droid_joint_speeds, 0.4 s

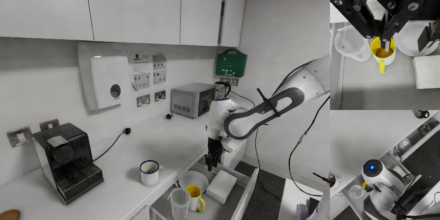R joints 4 -5 11 -137 8 132 14, 459 143 67, -3 8 -100, -5 -100 -8, 48. Camera 228 773 601, 61 -71 -35, -76 -65 0

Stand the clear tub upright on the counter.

[0.06, 0.33, 0.04, 0.19, -0.10, 0.18, 0.12, 0.51]
